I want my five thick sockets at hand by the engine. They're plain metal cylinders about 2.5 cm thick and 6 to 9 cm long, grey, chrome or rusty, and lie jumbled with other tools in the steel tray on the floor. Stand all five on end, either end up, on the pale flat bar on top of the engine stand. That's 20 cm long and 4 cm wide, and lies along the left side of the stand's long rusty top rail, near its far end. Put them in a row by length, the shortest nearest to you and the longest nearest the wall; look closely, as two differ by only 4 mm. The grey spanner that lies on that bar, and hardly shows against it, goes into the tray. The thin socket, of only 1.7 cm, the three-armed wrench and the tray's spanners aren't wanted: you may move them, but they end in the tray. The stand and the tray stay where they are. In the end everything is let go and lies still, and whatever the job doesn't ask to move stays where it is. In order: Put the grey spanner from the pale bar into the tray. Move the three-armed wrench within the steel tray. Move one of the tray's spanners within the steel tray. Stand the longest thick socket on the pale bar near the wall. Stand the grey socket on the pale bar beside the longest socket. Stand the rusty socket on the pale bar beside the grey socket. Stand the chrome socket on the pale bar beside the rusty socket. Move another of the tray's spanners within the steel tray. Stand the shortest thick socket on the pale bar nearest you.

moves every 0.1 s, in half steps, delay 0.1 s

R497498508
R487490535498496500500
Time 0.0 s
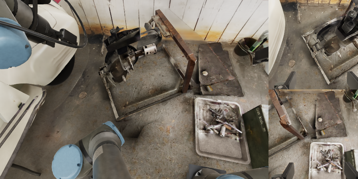C560 R599584325507590544599499486087 L432582353509589545599498486088

R470482575496490500500
R449476616496486500500
R429480650494482500500
R411490677494480500500
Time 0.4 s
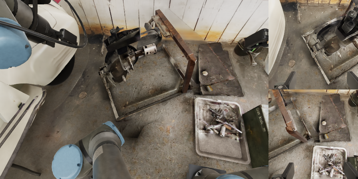C560 R593581339505591542600498492087 L432582353509589545599498486088

R397506698492476501500
R382528712492476501500
R370550717490474499500
R362576711490474499500
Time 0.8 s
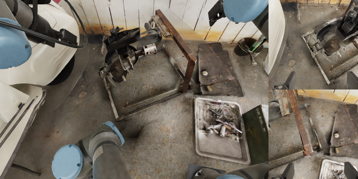C560 R574583375499593538600499507087 L432582353509589545599498486088

R361594697492476501500
R363608677494478500500
R375610648494480500500
R393604619494482500500
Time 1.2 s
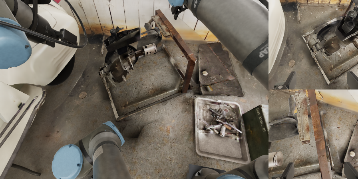C560 R550600410494594533598499521087 L432582353509589545599498486088

R418584585496488500500
R448554550498492500500
R476524522
R494506506
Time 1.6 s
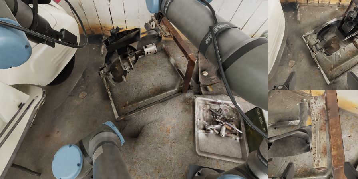C560 R536614425491595530596500529087 L432582353509589545599498486088

hold
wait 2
R497508508496500498500
R492526529490500497500
R488552551481500493500
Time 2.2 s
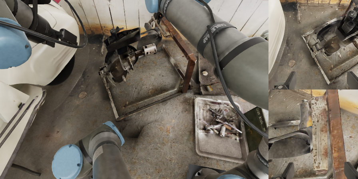C560 R536615426492596528596500529087 L432582353509589545599498486088

R487570559477500494500
R490574553475500494500
R495556535482500495500
R499528516492500497500
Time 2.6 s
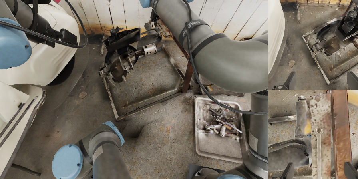C560 R533626436495599515596500529087 L432582353509589545599498486088

R502508502
hold
R502496500
R502496500
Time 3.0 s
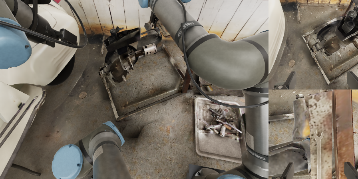C560 R533629437496599513596500529087 L432582353509589545599498486088

R502496498
R502496498
hold
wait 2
R500500500500500500460
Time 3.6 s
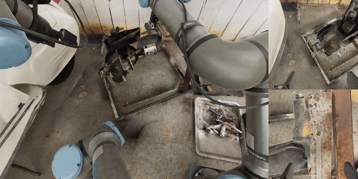C560 R533629437496599513596500529087 L432582353509589545599498486088

R500502500500500500460
R500502500500500500460
R500504500500500500460
R500504500500500500468
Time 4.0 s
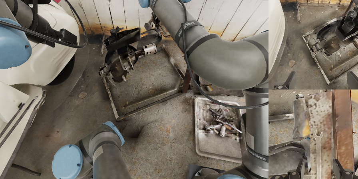C560 R533629437496599513596500529050 L432582353509589545599498486088

R500504500500500500477
R500504500500500500492
R500504500
R500504500
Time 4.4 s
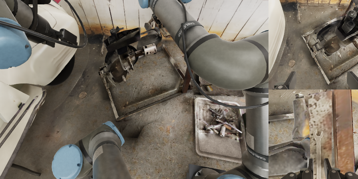C560 R533630437496599513596500529022 L432582353509589545599498486088

R500504500
R500504500
R500504500
hold
R500504500
hold
R500504500
hold
R500504500
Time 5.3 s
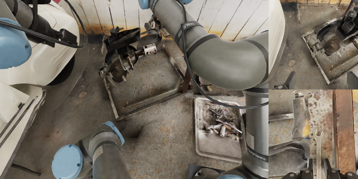C560 R533630437496599513596500529022 L432582353509589545599498486088

R500500500
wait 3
R500502500500500500478
R500500500500500500478
R500500500500500500480
R500500500500500500493
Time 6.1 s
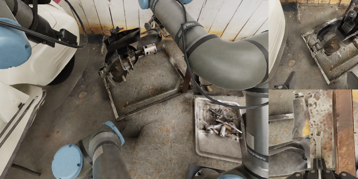C560 R533630437496599514596500529007 L432582353509589545599498486088

R500500500500500500493
R500500500500500500493
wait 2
R500484500
R502468498
R513456489
R524454478
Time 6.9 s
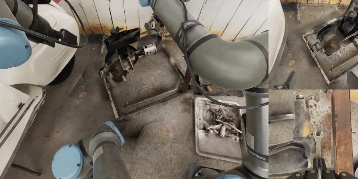C560 R533627437496599513596500529007 L432582353509589545599498486088

R532456473
R530466472
R519482483
R507490491
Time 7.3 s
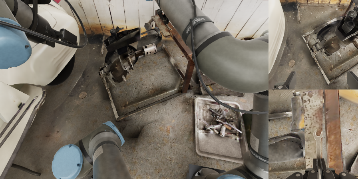C560 R538621432496599513596500529007 L432582353509589545599498486088

R500496500
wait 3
R504498500
R518500495498498500493
R539504489498494500493
R565508479498488498493
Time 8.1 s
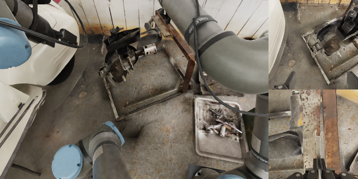C560 R541620431496599513595500530007 L432582353509589545599498486088

R584512471500484498493
R601514460500482498493
R616518449498480498493
R627520436498478496493
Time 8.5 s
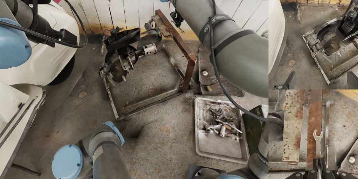C560 R557622425496599512592499539007 L432582353509589545599498486088

R637526423498474496493
R643530409498472498493
R648534394498470498493
R645538379498468500493
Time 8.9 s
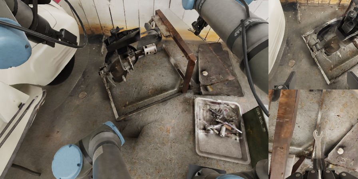C560 R582627411496599510584498554007 L432582353509589545599498486088

R640542365498468498493
R635548351498466500493
R626550340498466500493
R613554329498466502493
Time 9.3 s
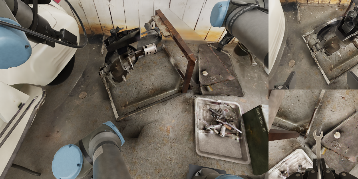C560 R607635386494600507571499570007 L432582353509589545599498486088

R599556324498466502493
R584560319498466502493
R572562316500466502493
R556562317500468502493
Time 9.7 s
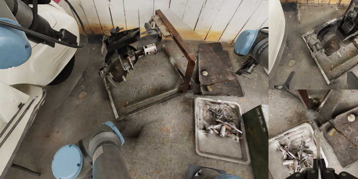C560 R625646353492600505554501584007 L432582353509589545599498486088

R540562320500470502493
R527562329500472502493
R516560338500474504493
R507556353502474504493
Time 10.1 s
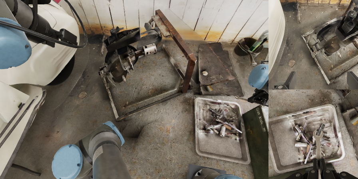C560 R632657321490599503537501593007 L432582353509589545599498486088

R498550368502476504493
R491546384502480502493
R490540402500484502493
R490532421500488502493
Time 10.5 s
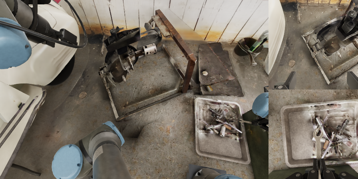C560 R632666297487599503524500597007 L432582353509589545599498486088

R492524442500490502493
R493514466502494500493
R497508486
R500502496
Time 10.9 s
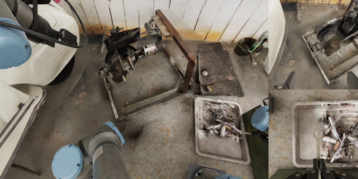C560 R631670287486599503518500598007 L432582353509589545599498486088

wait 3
R500506502
R505522508
R507546515
R512570519
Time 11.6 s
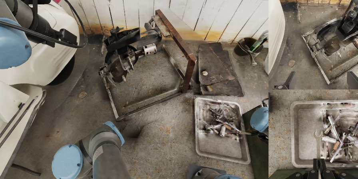C560 R631672288487599503518499598007 L432582353509589545599498486088

R512590521
R510606519
R505620512
R500624502
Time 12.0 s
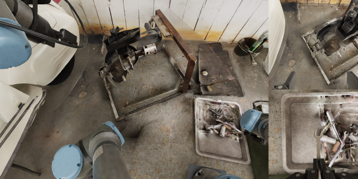C560 R633689292487599503518499598007 L432582353509589545599498486088

R493624492
R489620485
R484612475
R482600471
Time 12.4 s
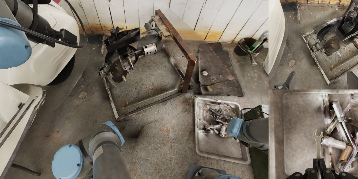C560 R632711290487599503518499598007 L432582353509589545599498486088

R479584467
R480566469
R484548475
R489530485
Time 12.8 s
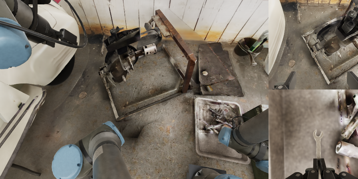C560 R629725285487599503518499598007 L432582353509589545599498486088

R495514492
R498504496
hold
hold
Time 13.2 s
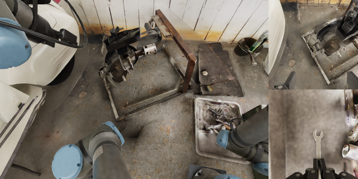C560 R628728284487599503518500598007 L432582353509589545599498486088

hold
R500502500
R500504500
R500506500
R500506500
R500504502
hold
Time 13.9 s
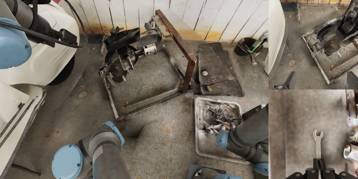C560 R628729283487599503518500598007 L432582353509589545599498486088

hold
hold
hold
R500500500500500500515
R500500500500500500515
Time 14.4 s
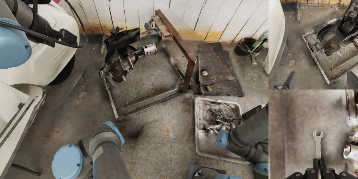C560 R628729284487599503518500598007 L432582353509589545599498486088

R500500500500500500515
R500500500500500500505
R500480502
R500460504
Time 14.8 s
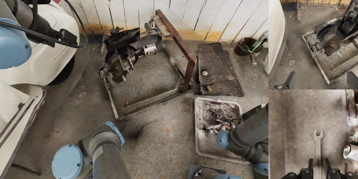C560 R628729284487599503518500598022 L432582353509589545599498486088

R502450520500490496500
R505456534499480492500
R505466540499474492500
R507472538501478492500
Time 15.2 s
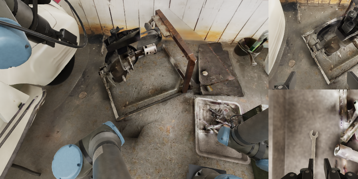C560 R628721287489599501511500599022 L432582353509589545599498486088

R504484524502486496500
R501492512500494498500
hold
hold
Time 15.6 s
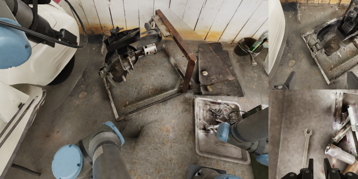C560 R629719291491600500503500600022 L432582353509589545599498486088

hold
R498500528502492496500
R485504591501472490500
R467506647501454484500
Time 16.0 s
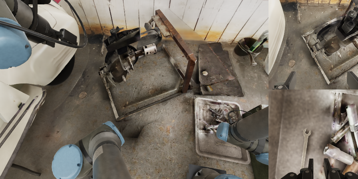C560 R629718294493600500500500600022 L432582353509589545599498486088

R460508637499456486500
R475504572499476492500
R493502519500492498500
hold
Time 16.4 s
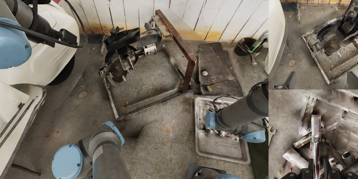C560 R624719314500600500478500598022 L432582353509589545599498486088

hold
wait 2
R500504498
R500506498
R500506498
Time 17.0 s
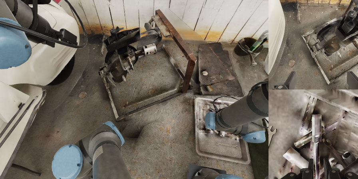C560 R624720314500600500477500597022 L432582353509589545599498486088

R500504498
R500506498500500498500
R500506498
R500508498
